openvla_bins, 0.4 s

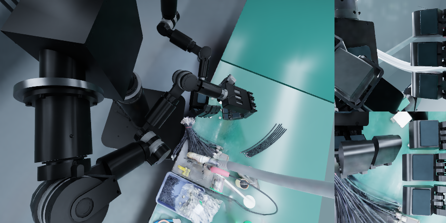R 271 -39 772, -40 29 87, -67 -74 -5, 12, tips -112 -70 127, -94 -91 117, -66 -105 116, -44 -123 112. L 261 -26 764, 52 16 -84, -62 74 -25, 26, tips -113 69 128, -97 98 126, -75 118 127, -51 135 118. Base. Camera 920, 0 -32 -95

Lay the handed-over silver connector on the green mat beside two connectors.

128 129 128 128 128 128 25 128 128 128 128 128 128 128 128 128 128 128 128 127 129 128 127 117 127 57 128 128 128 128 128 128 128 128 128 128 128 128 128 128 128
